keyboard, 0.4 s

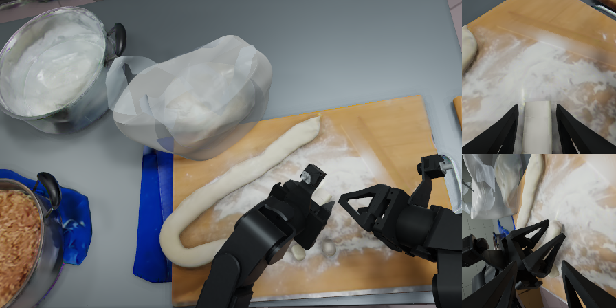R 22 644 166, -72 51 46, 47 86 -21, 49. L -34 711 204, 50 69 51, 71 0 -70, 42. Camera 747, -25 89 38, 96 27 0

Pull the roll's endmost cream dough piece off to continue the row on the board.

R> d1 L> a5 s5
